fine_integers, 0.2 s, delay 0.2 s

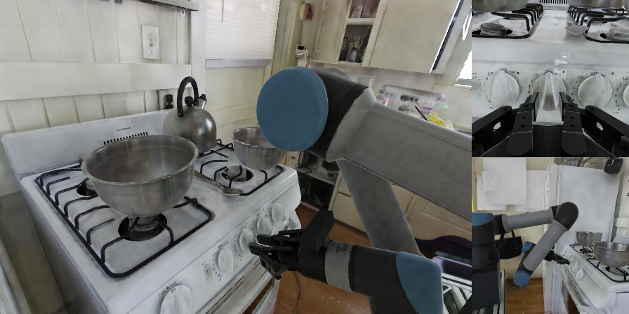R 476 -12 -49, 89 -28 -37, -28 -96 4, 27. Camera 406 381 340, 31 -86 -41, -93 -37 6
47557,-1195,-4878,24292,-3213,16457,2685

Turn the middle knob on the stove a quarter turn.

48131,-1407,-4873,24218,-3229,16539,2707
